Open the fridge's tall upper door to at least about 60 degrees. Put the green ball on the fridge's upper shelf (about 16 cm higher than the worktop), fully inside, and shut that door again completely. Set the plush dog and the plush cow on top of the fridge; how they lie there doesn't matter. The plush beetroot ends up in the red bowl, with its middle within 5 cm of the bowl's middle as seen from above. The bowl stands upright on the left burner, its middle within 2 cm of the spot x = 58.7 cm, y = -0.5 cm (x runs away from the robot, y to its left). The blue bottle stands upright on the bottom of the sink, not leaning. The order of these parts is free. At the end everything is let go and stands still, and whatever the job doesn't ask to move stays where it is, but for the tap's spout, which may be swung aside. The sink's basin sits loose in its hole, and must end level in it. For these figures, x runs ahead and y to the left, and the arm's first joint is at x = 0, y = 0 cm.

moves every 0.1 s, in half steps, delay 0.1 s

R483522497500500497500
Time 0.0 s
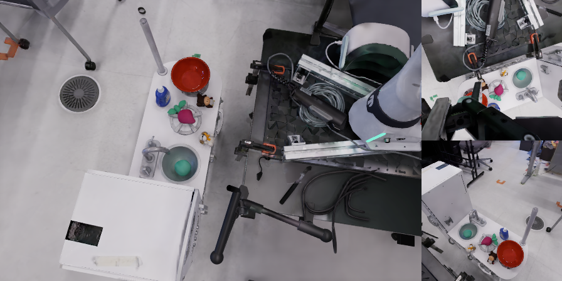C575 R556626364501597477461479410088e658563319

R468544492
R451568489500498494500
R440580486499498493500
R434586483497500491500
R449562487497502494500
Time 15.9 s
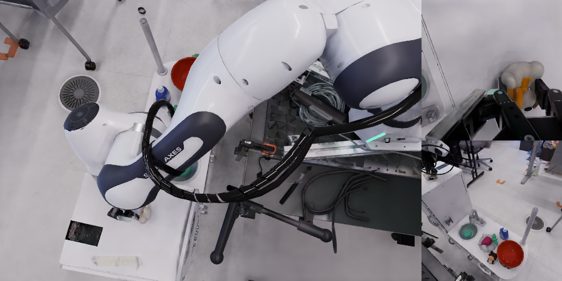C575 R455708260513590458458467415036e547591315

R504498504506502494522
R506498506506502494522
R506500506506502494515
R507500504504502496506
R506500503
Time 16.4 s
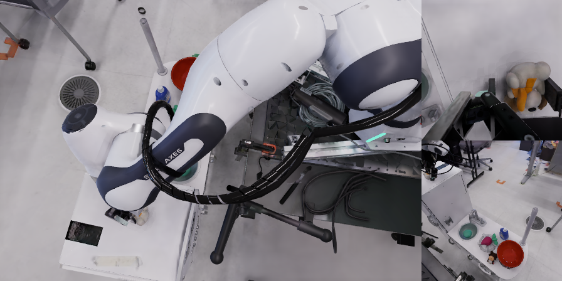C575 R455707260514590460457469415058e547591314

R506500503
R503498503
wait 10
R500474506
R497452511
R518428522492498500483
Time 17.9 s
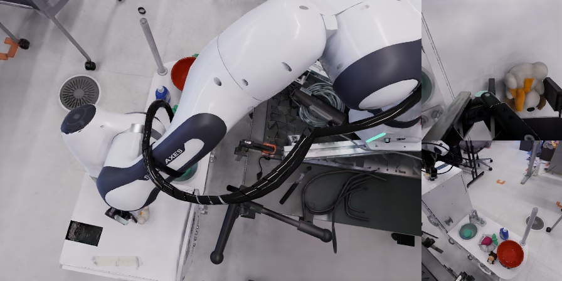C575 R455707260514591460456470415058e548590315

R540412528486496500483
R570440524482494498464
R599472516476494498474
R606500510476494498482
R605524502477494499473
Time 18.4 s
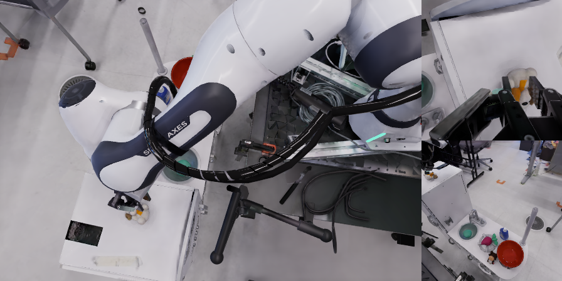C575 R461696264517587454457465417023e552583319

R588532499480496502481
R572534497483498505483
R558528497484500507493
R544520500488500508500
R535514499490502510500
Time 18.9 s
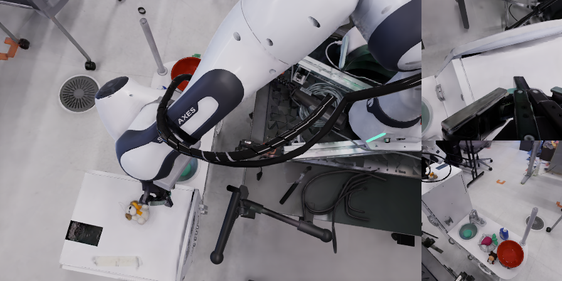C575 R474702264521582446459458419000e555579322

R530508499490502510500
R527508499491502508500
R525508501491502508500
R523508501491502508500
R523508501491502508500
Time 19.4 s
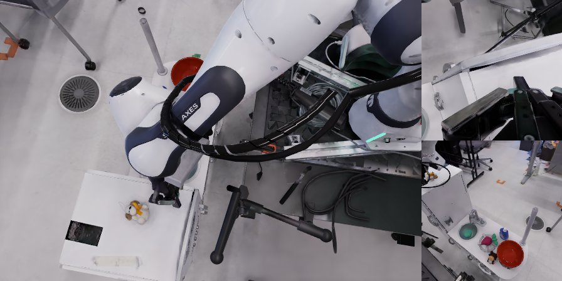C575 R479705264522579443460454421000e555579324

R520508500494504508500
R514504500496504510500
R510502502497504508500
R507498502497504508500
R506498503498504507500
